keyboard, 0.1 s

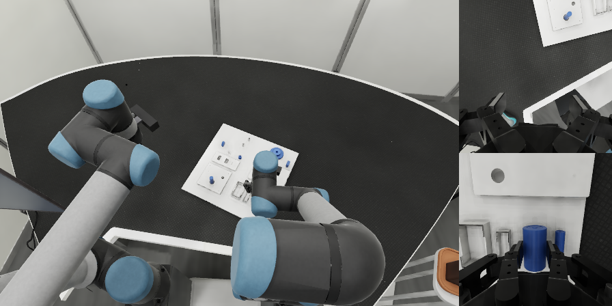R 102 1010 403, 0 100 -1, 90 -1 -43, 31. L -286 724 417, 0 100 0, 74 0 -68, 85. Camera 1051, -1 86 52, 100 2 0

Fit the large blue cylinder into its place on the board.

R> r6 x30
